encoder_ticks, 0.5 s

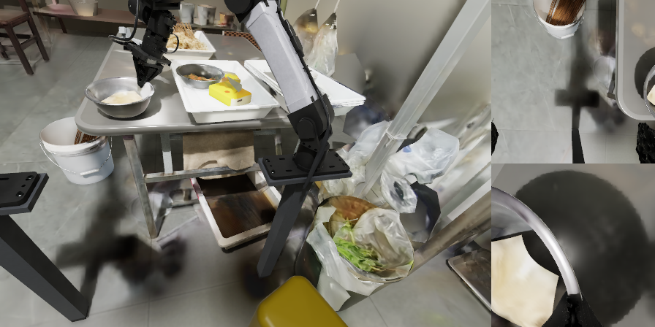R joints 39 136 116 -57 -22 -3, 359 60 62, -7 42 -91, 68 -64 -35, 4. L joints 13 77 98 -85 6 10, 271 358 312, 45 0 -90, 2 -100 1, 94. Camera -334 -31 342, 71 -28 -64, -26 -96 13
2487,3596,3371,1397,1800,2013,4,2194,2924,3161,1085,2113,2158,94

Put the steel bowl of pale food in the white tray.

2468,3382,3267,1377,1825,2146,0,2194,2924,3161,1085,2113,2158,94
